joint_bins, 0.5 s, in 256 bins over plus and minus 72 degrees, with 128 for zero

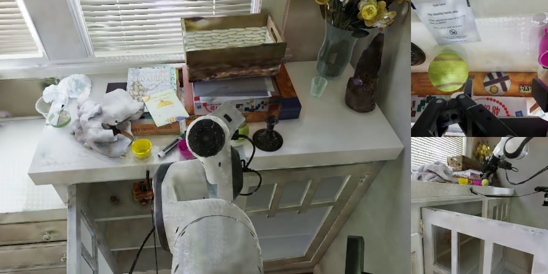R joints 4 3 -23 -120 -10 168 9, 679 -229 74, 64 -27 -72, 33 94 -6, 72. Camera 93 -17 757, 63 -21 -74, -31 -95 0

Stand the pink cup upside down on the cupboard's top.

127 123 126 119 64 148 189 207
